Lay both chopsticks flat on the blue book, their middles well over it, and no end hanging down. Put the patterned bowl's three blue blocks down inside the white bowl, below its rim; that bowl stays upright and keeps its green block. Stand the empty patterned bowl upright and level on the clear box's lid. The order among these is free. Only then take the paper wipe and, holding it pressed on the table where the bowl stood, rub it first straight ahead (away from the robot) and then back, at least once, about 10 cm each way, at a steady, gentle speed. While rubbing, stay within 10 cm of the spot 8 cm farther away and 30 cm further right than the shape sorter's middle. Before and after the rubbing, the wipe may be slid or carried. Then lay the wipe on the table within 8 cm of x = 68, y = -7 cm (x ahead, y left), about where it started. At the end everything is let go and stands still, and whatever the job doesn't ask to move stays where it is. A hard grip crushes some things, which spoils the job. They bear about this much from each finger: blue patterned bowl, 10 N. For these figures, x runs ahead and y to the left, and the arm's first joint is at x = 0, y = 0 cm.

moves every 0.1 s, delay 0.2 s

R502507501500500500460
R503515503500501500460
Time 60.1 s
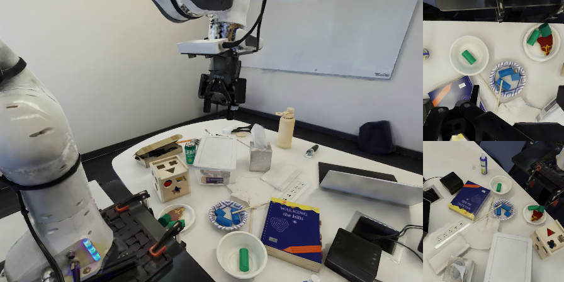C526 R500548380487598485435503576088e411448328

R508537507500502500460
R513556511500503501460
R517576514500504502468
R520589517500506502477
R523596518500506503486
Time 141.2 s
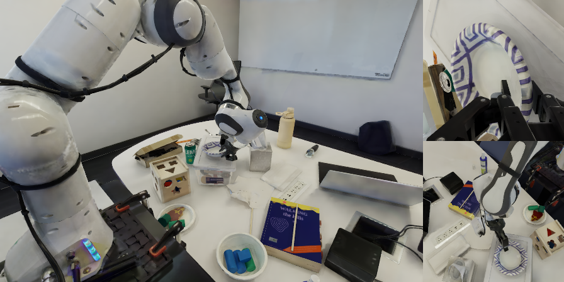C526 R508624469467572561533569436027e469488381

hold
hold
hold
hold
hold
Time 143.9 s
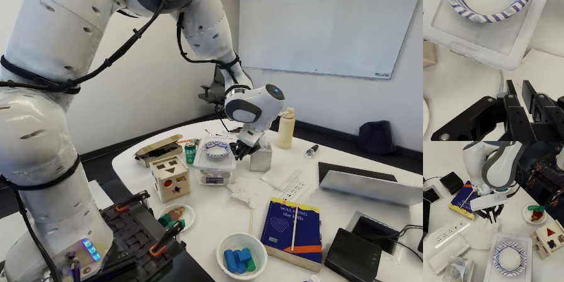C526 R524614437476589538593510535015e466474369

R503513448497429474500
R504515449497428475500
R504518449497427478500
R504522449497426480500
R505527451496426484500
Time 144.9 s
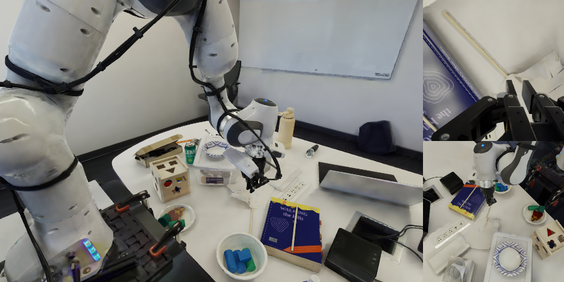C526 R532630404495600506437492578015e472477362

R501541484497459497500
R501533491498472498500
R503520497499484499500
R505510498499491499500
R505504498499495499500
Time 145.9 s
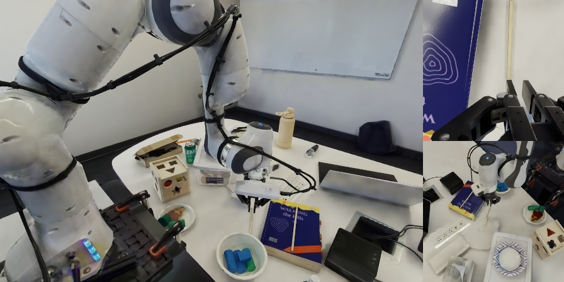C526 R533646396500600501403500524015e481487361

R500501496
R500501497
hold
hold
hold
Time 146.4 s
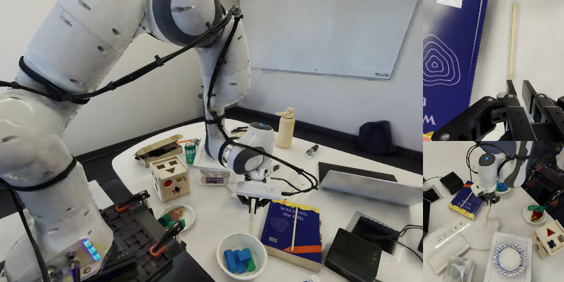C526 R533647395500600500403500522015e481487361

hold
hold
R499507501
R499514501
R499527501
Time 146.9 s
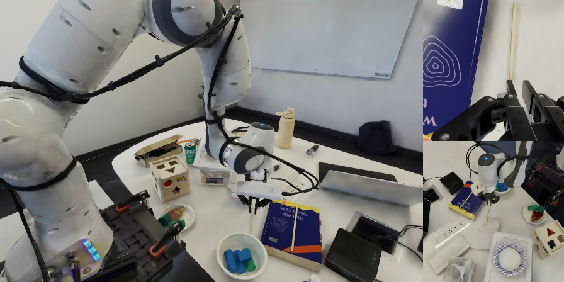C526 R533647395499600499403499523015e481488361

R500537502
R501537503
R503534505
R505524505502499497500
R506515505502500497500
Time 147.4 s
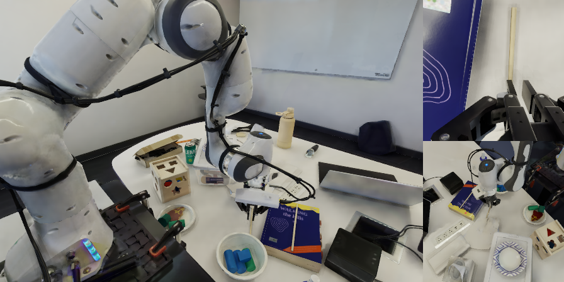C526 R532656394497600498403498523015e484493363

R506508504502500497500
R505505504
R504502504
R503502503
R503502503
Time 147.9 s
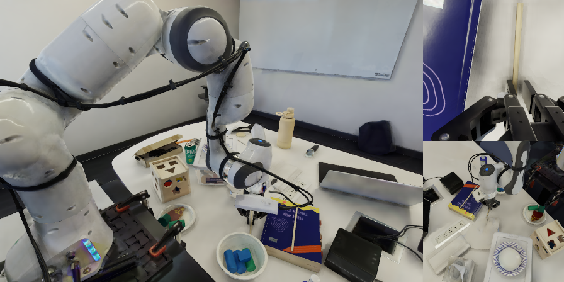C526 R532661395498600498403498523015e486498364

R502502503
R502502503
R501502502
R500502501
R499502500
R498502500
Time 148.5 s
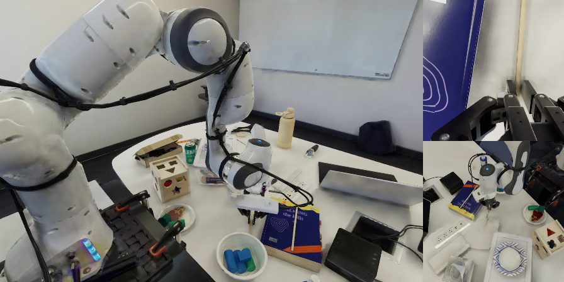C526 R533661395500600499403500523015e486499364

R498502500
R498502500
R498502500
R498502500
R498502500
R498502500
R498502500500500500485
R498502500500500500485
R498502499500500501487
R496502500
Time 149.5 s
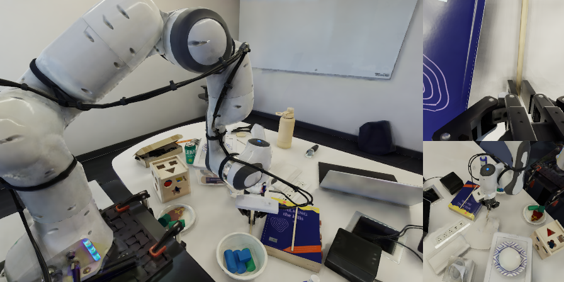C526 R534661396501600500403501523009e486499364

R496502500
R496502500
R496502500
R496502500
R496502500
R496502500
R492500499500504501496
R487499498500508501496
R479497495500514501496
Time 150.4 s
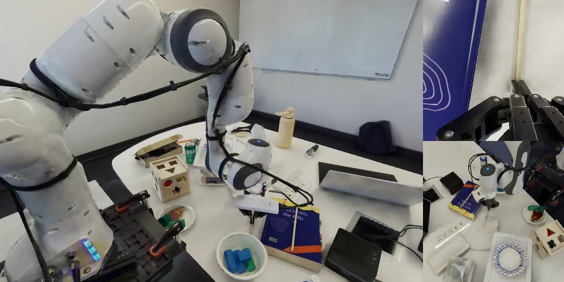C526 R534661396501600500403501523004e486499365

R471495493500518501496
R462494488499522502496
R457493484499525502496
R456492480499526502496
R456491476499526502496
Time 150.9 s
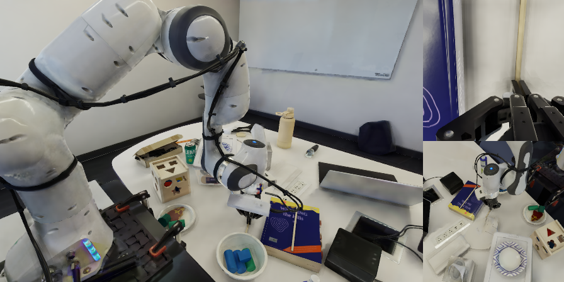C526 R530661395502600501409501541005e484498366

R459490473499524502496
R462489471499523502496
R500500500500500500496
R500500500500500500496
R510501507500496500496
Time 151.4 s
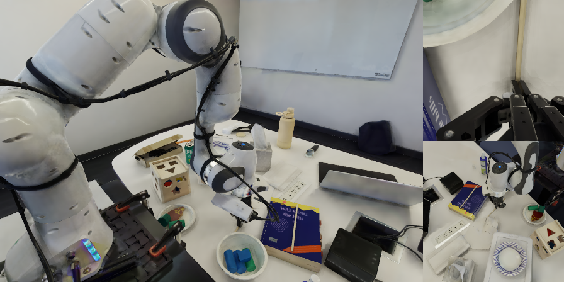C526 R521661392501600501420500561005e482496368

R510501506
R510501506
R508501505
R508501504
R508501504
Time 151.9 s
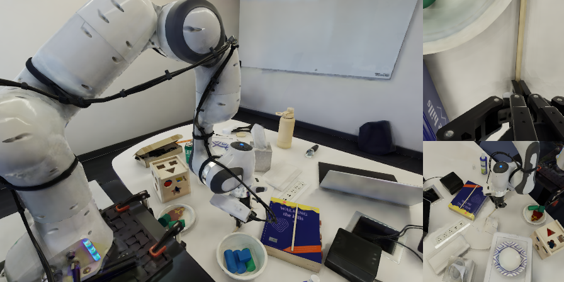C526 R521661392502600502421500561004e482495368

R508501504
R507501504
R507501504
R507501503
R507501503
R506501503
R506501502
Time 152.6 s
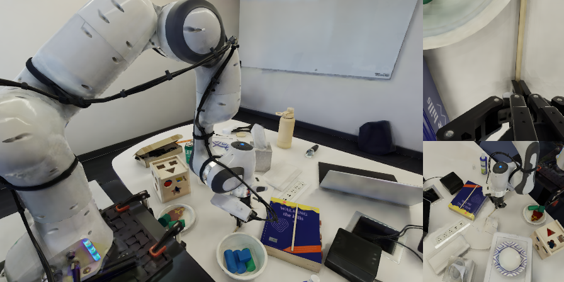C526 R521661392502600501420500560004e482496368

R506501502
R505501502
R505501502
R505501502
R504498501499499501496
R503495500499499502496
R501493497498501502496
R499490494498502502496
R494489490498504502496
R490488485499507502496
R486486481499508502496
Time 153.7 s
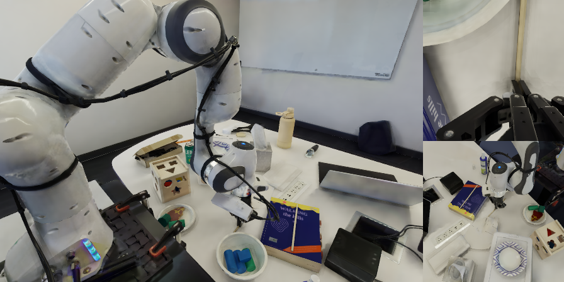C526 R522661393501600501420500560004e482495368

R483485476499509502496
R484481478499508501496
R488477482499506501496
R492469488499504500496
R496462493500503499496
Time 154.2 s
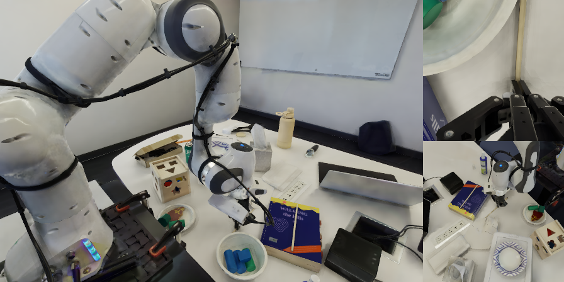C526 R518661389499600500424499565004e482494367

R498445495500503499496
R498431495
R496432494
R494437493
R491453493
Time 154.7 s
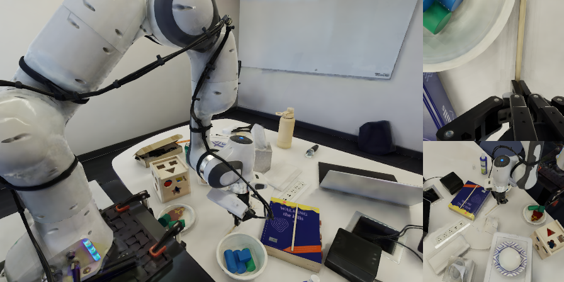C526 R519652388500600500425500566004e479487365

R490467493
R490478494
R491483494
R493484495
R494484496
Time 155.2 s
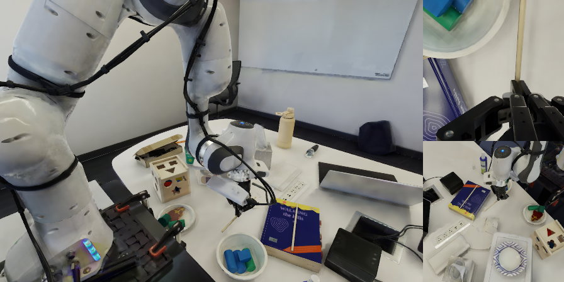C526 R519642388500600499425501566004e473478363

R496484497
R498486499
R499490500
R500495501
hold
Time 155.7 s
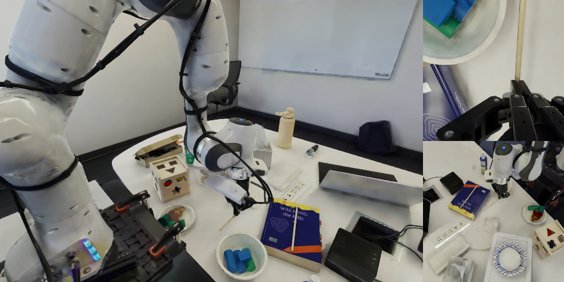C526 R517639386499600499427500568004e471476362

R501503500
R501504500
R502504500
R502504500
R502504500
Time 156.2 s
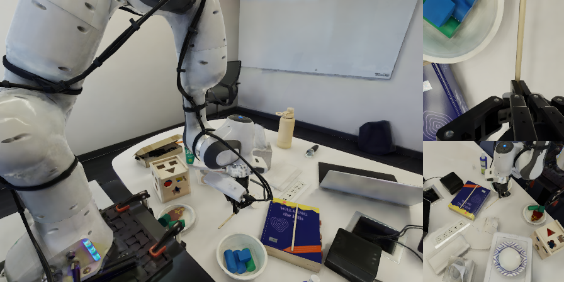C526 R516637386499600499426500568004e470474361

R502504501
R501504501
R502503501
R502502502
R503501502
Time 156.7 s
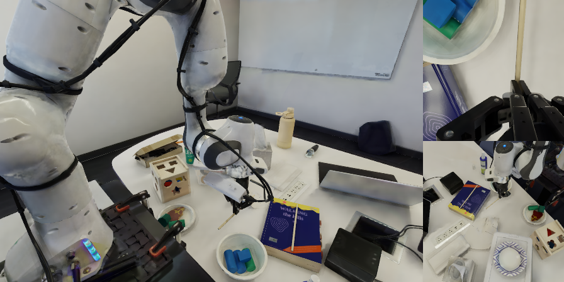C526 R516638386499600499426500567004e470474361

R504501502
R503501502
R502501501
hold
hold
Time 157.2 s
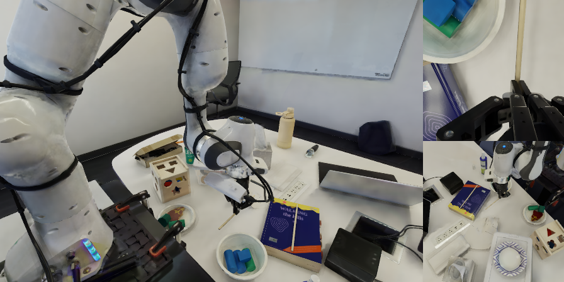C526 R517638386499600499426500567004e471475361

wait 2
R506499500500499500496
R512498499500497500496
R528496498500493500496
R542495497500490500496
R560496495499487501496
R573498494499484502496
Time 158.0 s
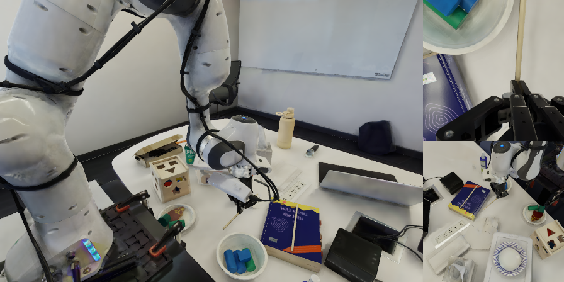C526 R521637387501600500424500565004e472476360

R581504494499483502496
R584511494499482502496
R574520495498484501496
R563526497498486501496
R541535500498491502496
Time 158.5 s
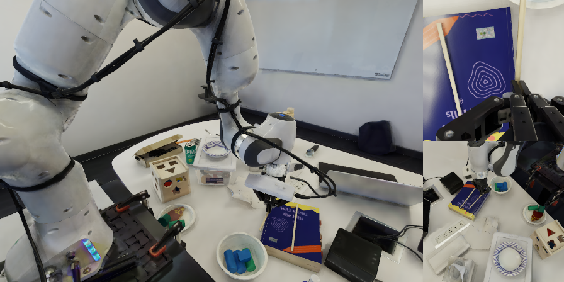C526 R548635384501600501414500550004e480482354

R524540502498494502496
R512535502498496502496
R506529501498497501496
R505516500498497500496
R505507499498498500496
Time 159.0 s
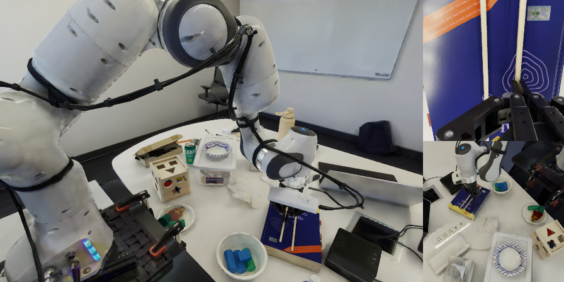C526 R560647384499600501410499543004e488495353

R505501499498498499496
R504500499498498499496
R502500498498498500496
R502500498498498500496
R501500498
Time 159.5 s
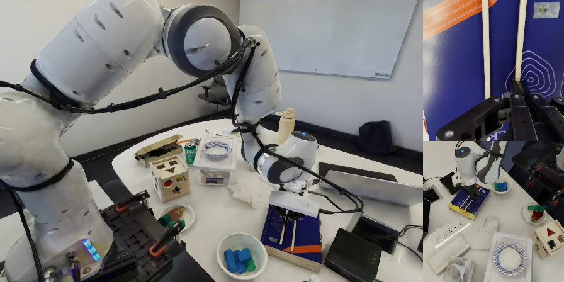C526 R561650384499600501410499543004e489499353

hold
hold
R499500498
hold
hold
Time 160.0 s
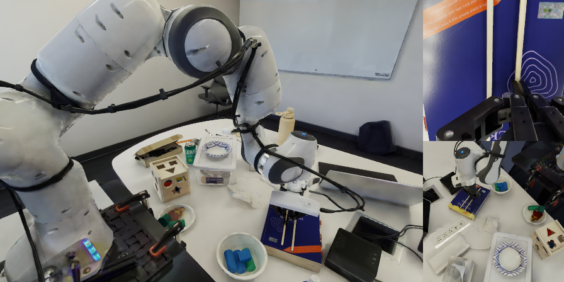C526 R561650384500600500409500540004e489499353

R500500499499501500516
R500500499500500500516
R500500499500500500515
R500500499500500500506
hold
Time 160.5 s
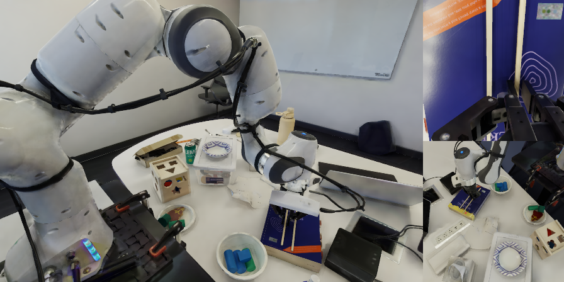C526 R561650384499600500409499541017e489499353

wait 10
R500493500
R500487500
R499473504500501500540
R497459508500502500540
R491460524500505500538
R484465540500509501529
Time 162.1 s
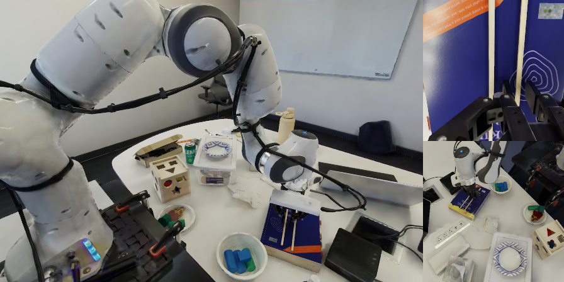C526 R562648384500600500409500541027e489498354

R474478561500513501520
R468489575500517501511
R467496583500519501500
R471498584500521501500
R477500581499521500500
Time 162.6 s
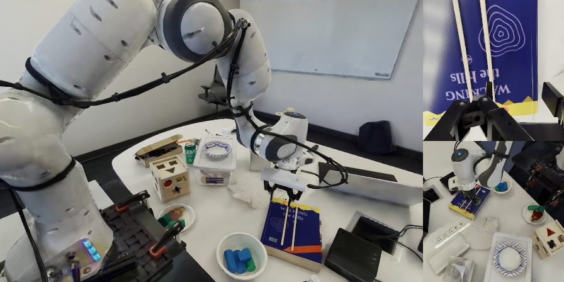C526 R558640402500600500415500553061e484494361

R482502579499521500500
R488509566500518500500
R492514555500515500500
R498520533500510500500
R502523517500507500500
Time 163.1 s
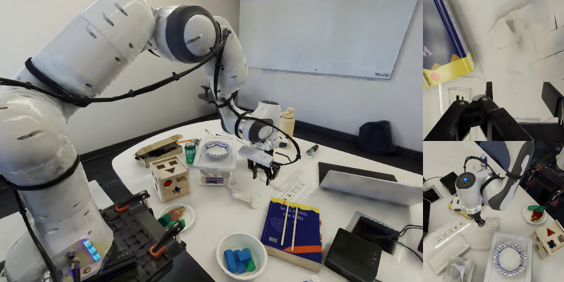C526 R548639432500600500429500571061e478497377

R505518507500505500500
R505511503500503500500
R504505504
R502501505
R501500505
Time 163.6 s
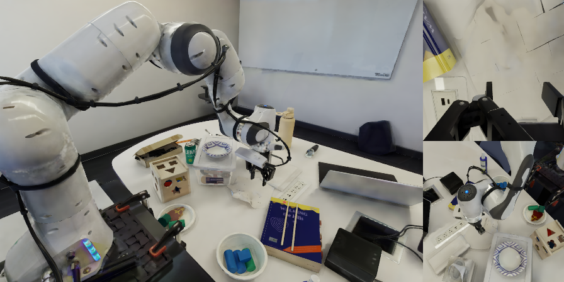C526 R547645437500600499434501575061e478503381

R500500504
R500501503
R499501502
hold
hold
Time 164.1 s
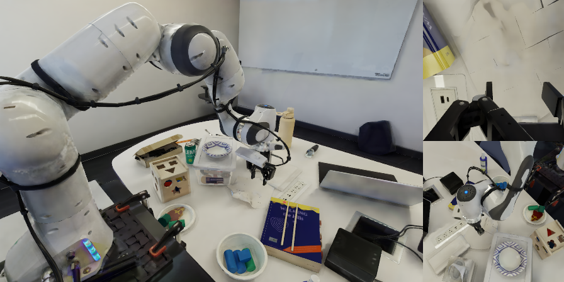C526 R548645438500600499435500576061e478504382

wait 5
R500506500
R499512501
R499524501
R499534502
R500534503
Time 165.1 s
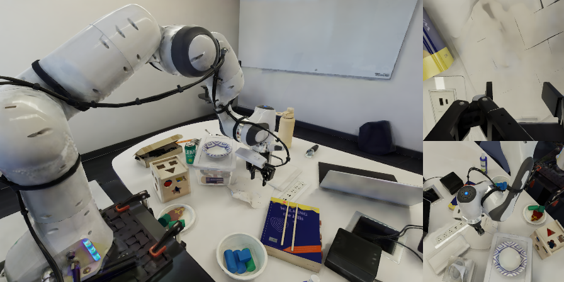C526 R547647438499600499435500576061e478505382

R502530505
R504524506
R505520506
R505517506
R505515505
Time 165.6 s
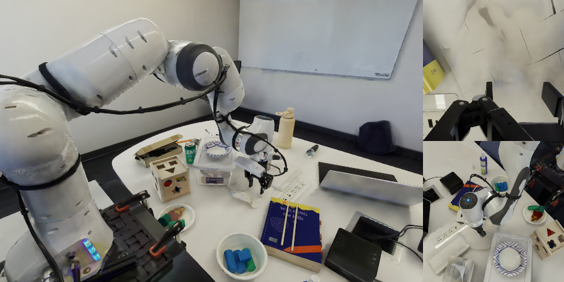C526 R546657437498600498435500576061e479513384

R505511505
R505507505
R505503505
R504501505
R504501504
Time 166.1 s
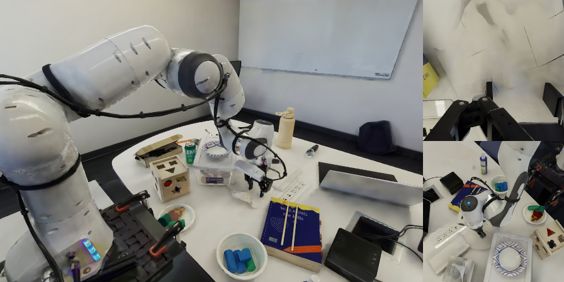C526 R546661438498600498435500576061e480517384

R503501503
R502502502502500499460
R501502501501500499460
R500501501501500500460
R499501500500500500460
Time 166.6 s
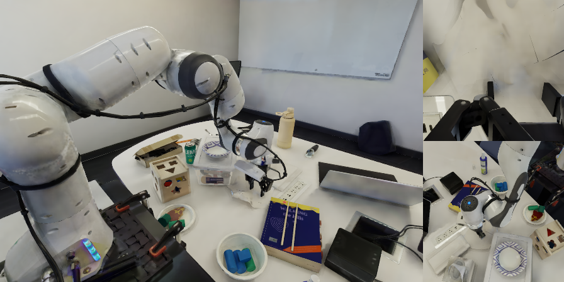C526 R547661439499600499435500576053e480517384

R497503498500500501461
R496504497500500501471
R497504496500500501480
R497504495500500501483
R497504495500500501483
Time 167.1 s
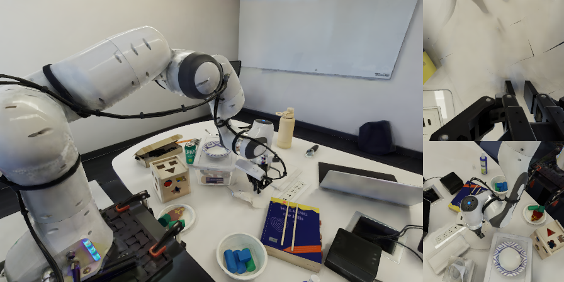C526 R548661440500600500435500576018e479517384

R497504495499500501483
R497504495
R497504495
R497504495
R497504495
R497504495
R497504495
R497504495
R497504495
R497504495
R497504495
R497504495
R497504495
R497504495
R497504495
R497504495
R497504495
R497504495
R497497492
R497489490
R494473482
R491458474
R476457462
R463458456
R447466449
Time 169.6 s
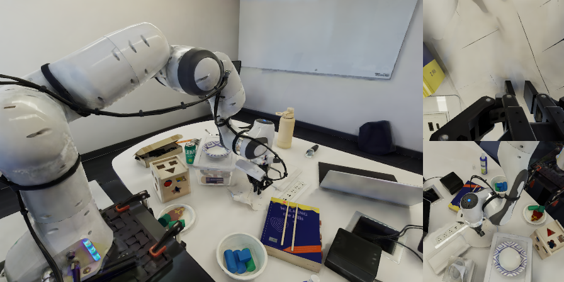C526 R547659436499600500436500577018e480514383

R437473445
R433476442
R432477442
R434477442
R436477444
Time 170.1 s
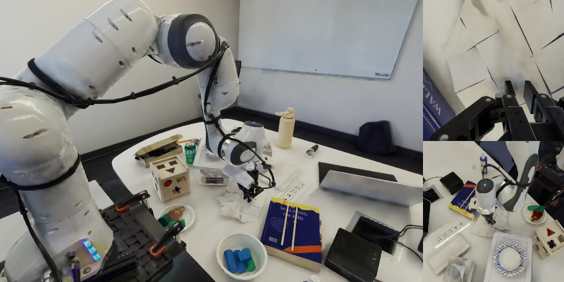C526 R531656419499600499437500577018e477499379

R447484454501497499490
R458492464501497499490
R474499480501497499490
R487504491501497499490
R497501500501496499490
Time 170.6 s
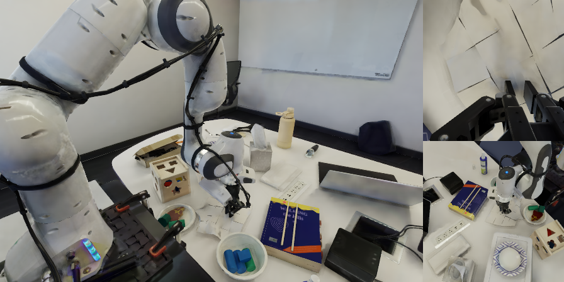C526 R511657401499600499437500578018e475491376

R502498503501496499490
R504495505501497499490
R505493505501497499490
R505493506501497499490
R505493506501497499490
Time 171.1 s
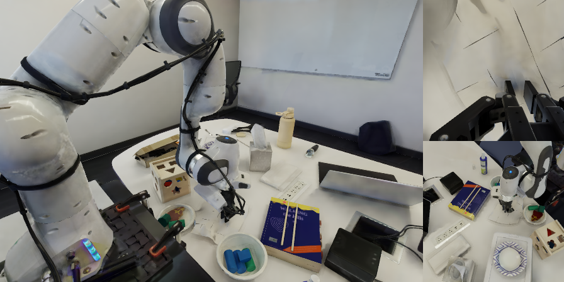C526 R507659398498600499437500578018e476492376

R505493505501497499490
R504494504
R502494502
R501495501
R499496500
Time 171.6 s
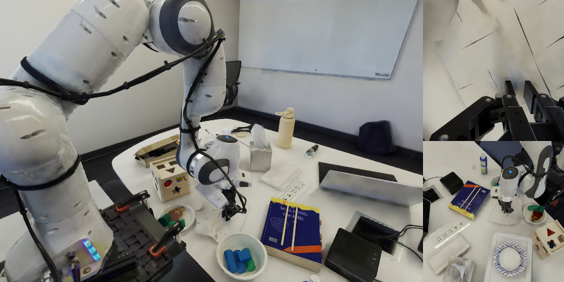C526 R509659399500600500435500576018e476492376

R498498499
R496499498
R496500498
R496500498
R496500499
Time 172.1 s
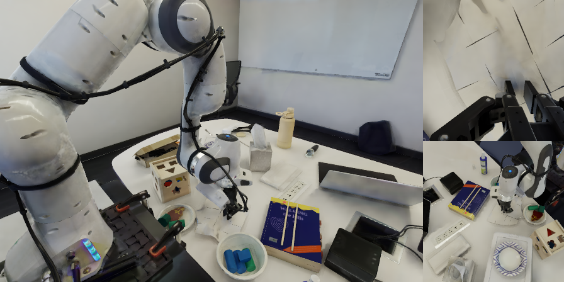C526 R510658400500600500435500576018e476491375

R497499499
hold
hold
hold
hold
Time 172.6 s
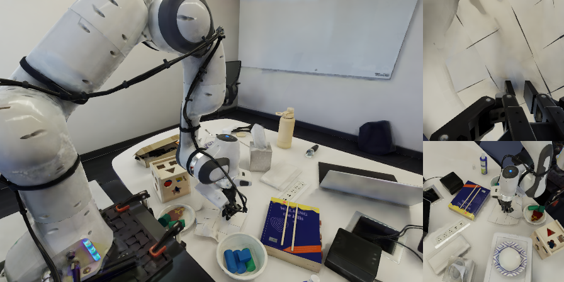C526 R509658399500600500435500576018e476491375

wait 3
R501504501
R502508501
R502510502
R502511502
R502513502
R502514502
R503514502
R504514503
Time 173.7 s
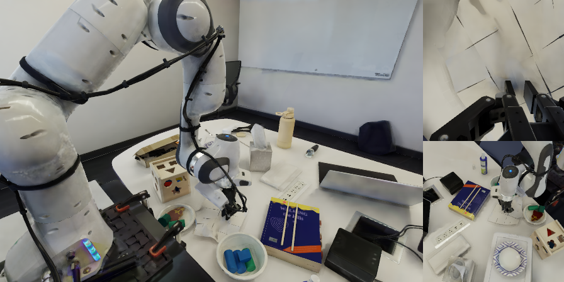C526 R508658399499600500435500576018e476491375

R509514508
R513514512
R518514517
R520514519
R522513521
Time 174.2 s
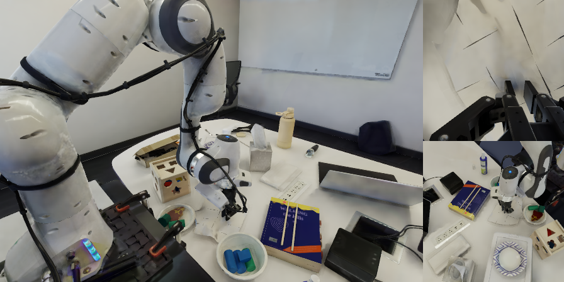C526 R509659400499600500435500576018e476492375

R522513522
R522513522
R522514523
R522514523
R522515523
